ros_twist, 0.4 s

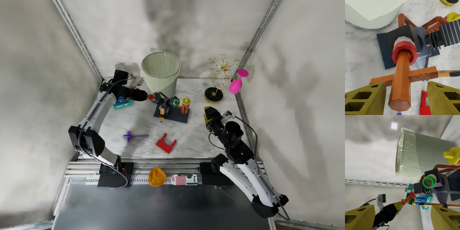R 218 -196 330, 91 41 -13, -4 -21 -98, 54. L 368 144 259, 40 -56 -73, -45 -81 37, 40. Camera -172 -11 952, 51 -2 -86, 0 -100 2

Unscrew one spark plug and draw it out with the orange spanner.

right_twist: {linear: {x: 0.000, y: 0.000, z: 0.000}, angular: {x: 0.00, y: 0.00, z: 0.00}}
right_gripper: {position: 0.055}
left_twist: {linear: {x: 0.000, y: 0.001, z: 0.000}, angular: {x: 0.82, y: -1.08, z: -1.43}}
left_gripper: {position: 0.040}
